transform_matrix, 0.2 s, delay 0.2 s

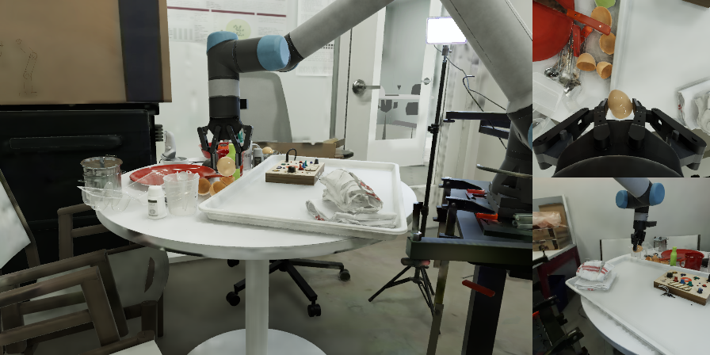R 678 134 113, -9 13 -99, -97 -22 6, 46. Camera 264 986 320, 33 -91 -25, -94 -34 1
matrix: 0.209 -0.974 -0.088 0.678 -0.966 -0.219 0.135 0.134 -0.150 0.057 -0.987 0.113; gripper: 0.046

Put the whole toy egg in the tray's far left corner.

matrix: 0.420 -0.901 -0.109 0.584 -0.895 -0.432 0.114 0.156 -0.150 0.050 -0.987 0.063; gripper: 0.006
